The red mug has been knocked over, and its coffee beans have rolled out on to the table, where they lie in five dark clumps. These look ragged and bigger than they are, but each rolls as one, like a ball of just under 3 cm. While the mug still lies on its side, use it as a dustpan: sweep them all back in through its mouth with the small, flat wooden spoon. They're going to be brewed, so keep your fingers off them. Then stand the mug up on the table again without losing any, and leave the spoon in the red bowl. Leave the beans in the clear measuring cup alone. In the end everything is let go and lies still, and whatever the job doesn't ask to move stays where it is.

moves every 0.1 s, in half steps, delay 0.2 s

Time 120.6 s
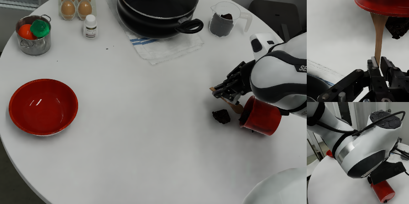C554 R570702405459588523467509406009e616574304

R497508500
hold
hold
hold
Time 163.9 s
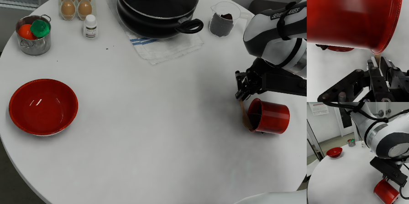C554 R591712411478597492404477487009e590570328

R438438500504522495491
R423438482504520482491
R433444472502514479491
R437448462503508473491
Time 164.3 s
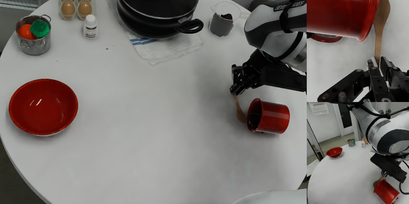C554 R584709414475597495404474492009e589568328

R451452459503506470491
R462454458503504470491
R469456461504504475491
R483458470503504480491
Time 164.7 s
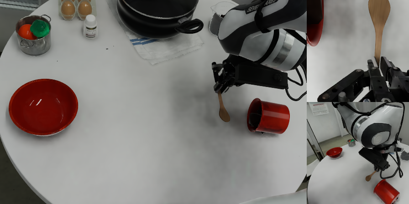C554 R573707410485599496401485494009e582560331

R488460474504504485491
R491462477504502485491
R490466480505502486491
R487468479503502488491
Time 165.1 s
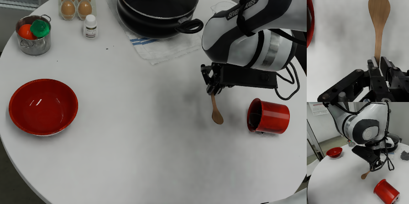C554 R569705408492600496401491494009e576555333

R484468482503504488491
R485466483505504489491e463454497
R487466485506502488491
R491468487506502491491
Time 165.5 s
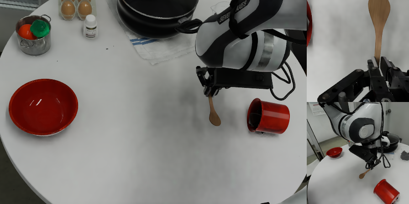C554 R567705406496600496400496494009e572552333

R493468488505504494491
R497470490505506496491
R503470490503506498491
R501472492503506498491
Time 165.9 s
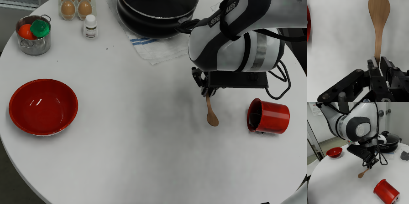C554 R566704405499600497400499493009e568551334

R500472493503504498491
R497476490
R497484490
R497492490
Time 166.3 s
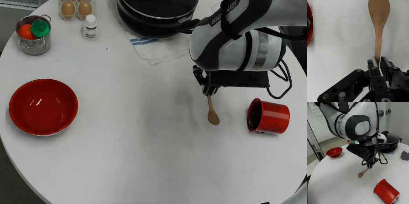C554 R566702406500600498400499495009e568549333

R500500493
R500504497
R501506502
R501504504
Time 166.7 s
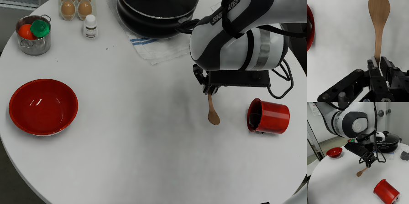C554 R566700404500600498400500495009e568546333

R502504506
R502504506
R502504506
R499504506
R499504506
R499504506
R501504504
R500506503
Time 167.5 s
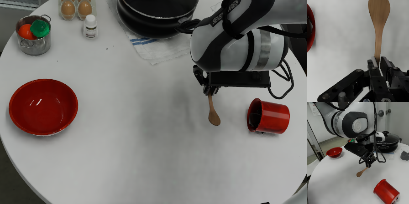C554 R566700404500600498400500495009e568546333

R498506501
R498506501
R498504501
hold
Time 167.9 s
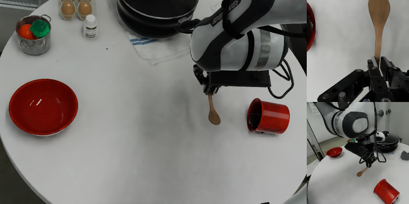C554 R566700404500600499400500495009e568546333

hold
hold
hold
hold
